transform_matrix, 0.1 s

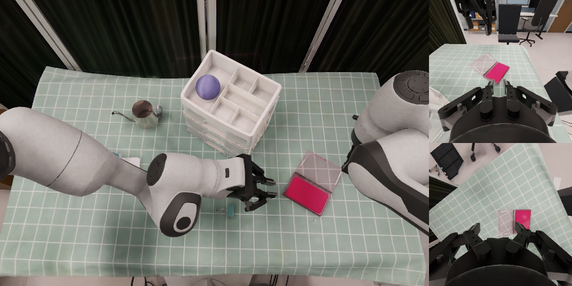R 432 -422 161, 2 -13 -99, -85 52 -9, 85. L 352 -210 104, 2 -81 -58, -100 -3 1, 23. Camera 175 -64 878, 37 0 -93, 1 -100 0
right matrix: -0.525 -0.851 0.018 0.432 -0.845 0.518 -0.133 -0.422 0.103 -0.085 -0.991 0.161; gripper: 0.085
left matrix: 0.023 -1.000 0.015 0.352 -0.579 -0.026 -0.815 -0.210 0.815 0.009 -0.580 0.104; gripper: 0.023

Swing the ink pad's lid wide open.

left matrix: 0.015 -1.000 0.021 0.354 -0.575 -0.025 -0.817 -0.211 0.818 0.000 -0.576 0.104; gripper: 0.064
